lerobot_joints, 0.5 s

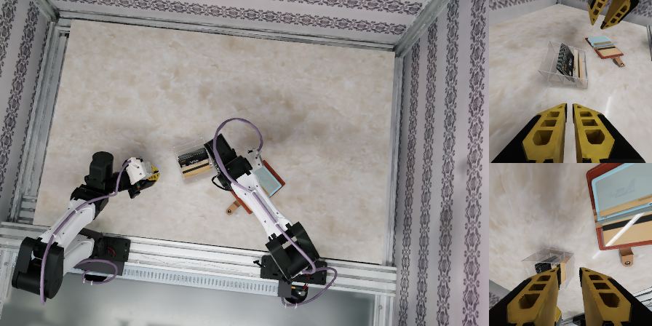R joints 39 98 73 -51 0 101, 274 -69 102, 18 15 -97, -85 -47 -23, 25. L joints -8 69 19 4 43 30, 237 146 76, 37 -76 -54, -87 -49 8, 7. Camera 55 -150 1451, 18 2 -98, 11 -99 0
{"right_j1.pos": 39.3, "right_j2.pos": 97.7, "right_j3.pos": 73.3, "right_j4.pos": -51.2, "right_j5.pos": -0.4, "right_j6.pos": 101.0, "right_grip.pos": 27, "left_j1.pos": -7.9, "left_j2.pos": 68.7, "left_j3.pos": 18.8, "left_j4.pos": 3.5, "left_j5.pos": 43.3, "left_j6.pos": 30.1, "left_grip.pos": 8}

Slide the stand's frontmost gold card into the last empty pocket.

{"right_j1.pos": 43.4, "right_j2.pos": 101.2, "right_j3.pos": 78.4, "right_j4.pos": -44.4, "right_j5.pos": -0.8, "right_j6.pos": 112.3, "right_grip.pos": 26, "left_j1.pos": -7.7, "left_j2.pos": 70.7, "left_j3.pos": 20.9, "left_j4.pos": -0.2, "left_j5.pos": 46.6, "left_j6.pos": 33.0, "left_grip.pos": 7}
